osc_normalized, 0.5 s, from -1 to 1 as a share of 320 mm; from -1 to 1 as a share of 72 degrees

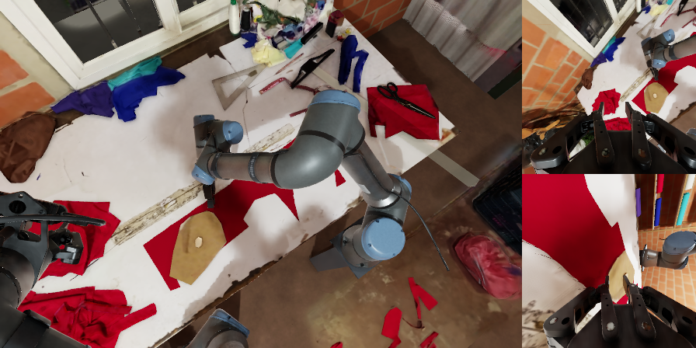R 434 29 43, -71 42 -56, -48 29 83, 30. L 373 275 622, 59 1 -81, -60 -66 -45, 45. Camera 102 30 1112, 28 -19 -94, -56 -83 0

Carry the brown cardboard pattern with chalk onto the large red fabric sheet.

[0.044, -0.027, 0.053, 0.000, 0.002, -0.004, -0.03, 0.000, 0.000, 0.000, 0.000, 0.000, 0.000, -0.02]
